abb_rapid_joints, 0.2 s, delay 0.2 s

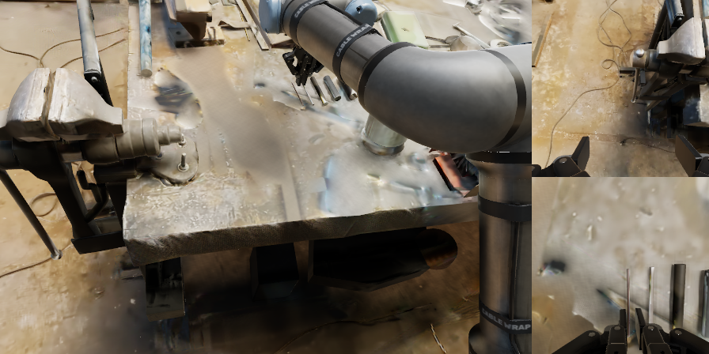R joints -88 -135 -62 -73 90 2, 779 -414 51, 0 0 -100, 0 -100 0, 13. L joints -45 -53 -111 -86 70 41, 375 366 369, 46 -3 -89, 1 -100 3, 87. Camera 76 0 699, 52 -28 -81, -29 -95 14
T_ROB_R: MoveAbsJ [-87.8,-134.8,-61.9,-73.5,90.0,1.8], vmax, fine, tool0;
T_ROB_R: g_MoveTo 12.9;
T_ROB_L: MoveAbsJ [-44.7,-53.5,-111.5,-86.1,69.7,40.6], vmax, fine, tool0;
T_ROB_L: g_MoveTo 87.3;

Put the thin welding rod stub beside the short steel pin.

T_ROB_R: MoveAbsJ [-90.2,-130.0,-61.1,-79.1,90.0,-0.6], vmax, fine, tool0;
T_ROB_R: g_MoveTo 54.2;
T_ROB_L: g_MoveTo 87.4;
